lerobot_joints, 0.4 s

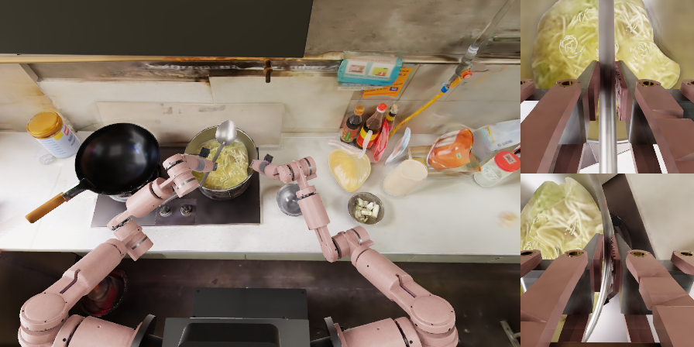R joints -37 107 95 -58 -2 72 45, 607 -24 163, 52 29 -80, -26 -84 -47, 7. L joints -143 -98 126 -83 -14 98 -39, 581 138 226, 47 -17 -87, -34 -94 0, 12. Camera -4 -44 1258, 47 0 -88, 1 -100 0
{"right_j1.pos": -37.3, "right_j2.pos": 107.1, "right_j3.pos": 95.0, "right_j4.pos": -58.3, "right_j5.pos": -1.9, "right_j6.pos": 71.6, "right_j7.pos": 45.2, "right_grip.pos": 8, "left_j1.pos": -143.2, "left_j2.pos": -98.1, "left_j3.pos": 126.3, "left_j4.pos": -82.9, "left_j5.pos": -14.4, "left_j6.pos": 97.7, "left_j7.pos": -39.4, "left_grip.pos": 15}

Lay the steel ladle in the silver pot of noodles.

{"right_j1.pos": -37.3, "right_j2.pos": 107.2, "right_j3.pos": 95.1, "right_j4.pos": -58.3, "right_j5.pos": -1.9, "right_j6.pos": 71.6, "right_j7.pos": 45.4, "right_grip.pos": 0, "left_j1.pos": -142.0, "left_j2.pos": -98.2, "left_j3.pos": 126.6, "left_j4.pos": -82.5, "left_j5.pos": -13.7, "left_j6.pos": 96.5, "left_j7.pos": -39.3, "left_grip.pos": 0}
